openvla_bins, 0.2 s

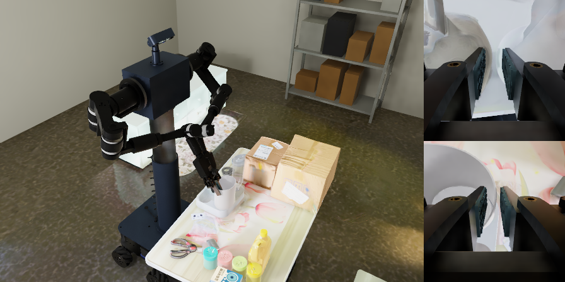R 35 246 1826, 44 85 29, -47 50 -73, 14. L 17 261 2029, 28 89 36, -59 46 -67, 19. Camera 1400, 0 -83 -56

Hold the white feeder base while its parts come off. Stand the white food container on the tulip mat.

128 128 128 128 128 128 0 128 129 127 128 129 128 10
